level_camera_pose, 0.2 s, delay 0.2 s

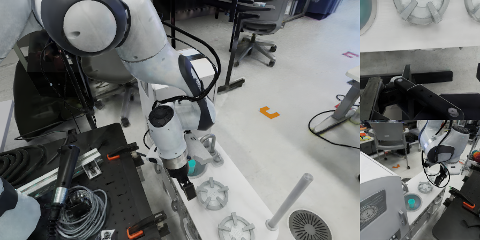R 18 709 378, 20 98 -8, 41 -16 -90, 88. Camera 865, 0 70 72, 100 0 0
R505677344520598492541484410088

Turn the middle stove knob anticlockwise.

R504677345520598493541485410088
